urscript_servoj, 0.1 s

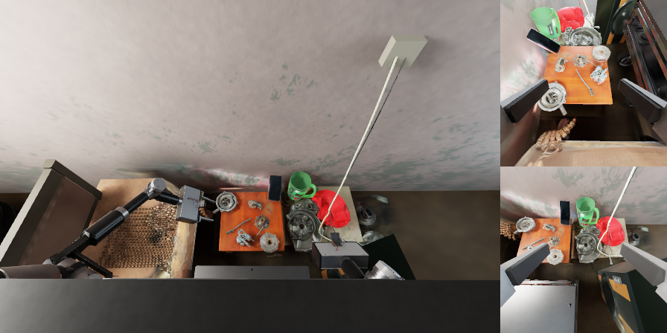R joints 82 -60 -129 -110 -14 57 54, 343 -280 407, 64 0 -77, 1 -100 1, 82. L joints -100 -83 118 -54 -65 55 98, 498 190 266, 1 -71 -71, -100 -1 0, 82. Torso joints 492. Base. Camera 146 0 1239, 52 1 -85, 0 -100 -1
servoj([1.4333, -1.0537, -2.2586, -1.9159, -0.2463, 1.0028, 0.9355]) # right
rq_move(0) # right
servoj([-1.7465, -1.4558, 2.0591, -0.9512, -1.1418, 0.9605, 1.7138]) # left
rq_move(1) # left
set_torso([0.492])
set_base([0.000, 0.000, 0.0000])

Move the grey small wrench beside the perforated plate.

set_base([0.010, 0.002, -0.0011])
